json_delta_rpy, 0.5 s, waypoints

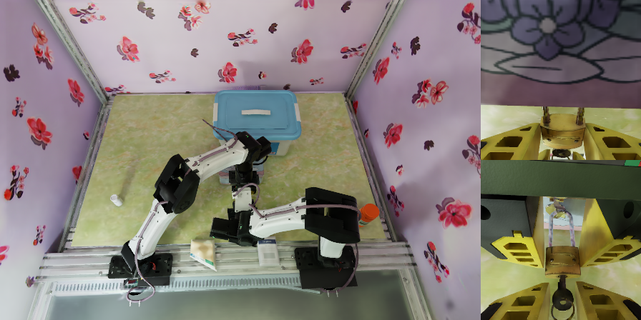R 195 -41 57, 82 -6 -57, 0 -99 10, 15. L 229 -43 52, -25 -1 -97, 0 -100 1, 28. Camera -149 1 935, 51 -4 -86, -5 -100 2

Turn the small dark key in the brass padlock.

{"right": {"position": {"x": -0.3, "y": -1.3, "z": 3.3}, "rotation": {"roll": 1.9, "pitch": -0.7, "yaw": -1.0}, "grip": 0.27}, "left": {"position": {"x": -9.7, "y": 1.6, "z": 3.3}, "rotation": {"roll": 0.6, "pitch": 1.9, "yaw": 0.0}, "grip": 0.00}}
